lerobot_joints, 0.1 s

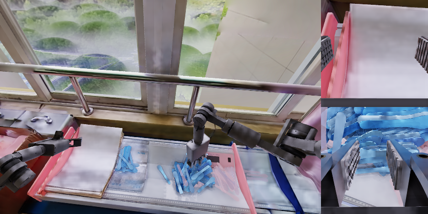R joints -51 88 51 -82 34 103 23, 419 -182 78, -3 -15 -99, 56 -82 11, 29. L joints 94 90 -74 -112 12 60 -38, 481 439 161, 72 0 -69, 0 -100 -1, 81. Torso joints 205. Base. Camera 58 4 808, 72 1 -69, 4 -100 3
{"right_j1.pos": -50.9, "right_j2.pos": 88.1, "right_j3.pos": 50.7, "right_j4.pos": -81.5, "right_j5.pos": 34.1, "right_j6.pos": 102.8, "right_j7.pos": 22.9, "right_grip.pos": 36, "left_j1.pos": 93.9, "left_j2.pos": 90.4, "left_j3.pos": -74.2, "left_j4.pos": -111.6, "left_j5.pos": 11.8, "left_j6.pos": 60.0, "left_j7.pos": -37.9, "left_grip.pos": 100, "t1.pos": 204.8, "forward.pos": 0.0, "left.pos": 0.0, "turn_left.pos": 0.0}

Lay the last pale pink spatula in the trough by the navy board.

{"right_j1.pos": -50.2, "right_j2.pos": 90.2, "right_j3.pos": 50.8, "right_j4.pos": -79.6, "right_j5.pos": 32.6, "right_j6.pos": 103.1, "right_j7.pos": 25.0, "right_grip.pos": 37, "left_j1.pos": 93.9, "left_j2.pos": 90.4, "left_j3.pos": -74.2, "left_j4.pos": -111.6, "left_j5.pos": 11.8, "left_j6.pos": 60.0, "left_j7.pos": -37.9, "left_grip.pos": 100, "t1.pos": 204.8, "forward.pos": -0.2, "left.pos": -0.1, "turn_left.pos": 0.0}
